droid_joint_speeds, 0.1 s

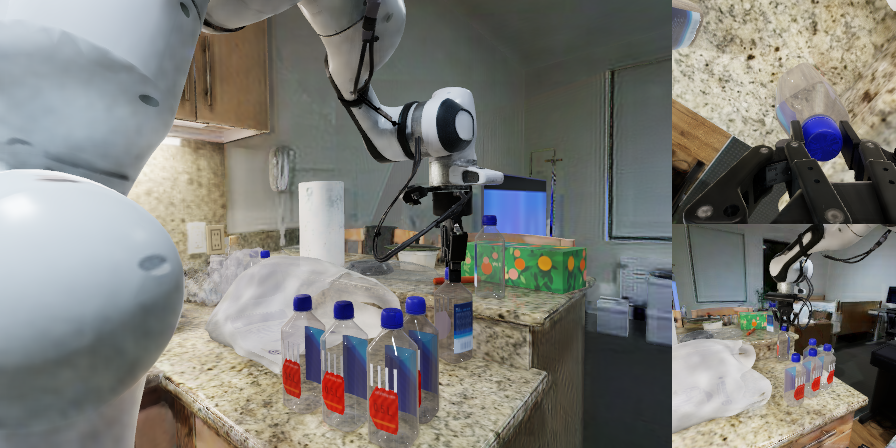R joints -4 18 1 -99 0 120 58, 651 -27 71, 2 1 -100, 87 50 2, 31. Camera -57 -275 209, 80 60 -5, 60 -80 -2

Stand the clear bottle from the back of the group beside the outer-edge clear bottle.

[0.01, 0.00, 0.00, 0.00, 0.00, -0.01, 0.00, 1.00]
